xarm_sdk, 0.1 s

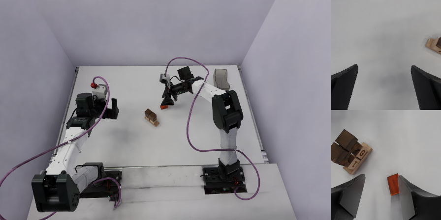R 401 -12 103, 0 87 -50, 98 -9 -16, 55. L 310 263 168, 78 -25 -57, -25 -96 8, 91. Camera -166 18 952, 51 -4 -86, -4 -100 3
right.set_servo_cartesian([400.7, -12.5, 103.3, -162.2, -58.3, 69.3])
right.set_gripper_position(514)
left.set_servo_cartesian([310.3, 263.1, 168.0, 172.0, -54.7, -8.0])
left.set_gripper_position(850)

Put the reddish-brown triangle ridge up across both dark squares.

right.set_servo_cartesian([413.4, -14.0, 104.6, -167.0, -72.4, 86.7])
right.set_gripper_position(521)
left.set_servo_cartesian([310.5, 263.3, 168.2, 172.0, -54.7, -8.0])
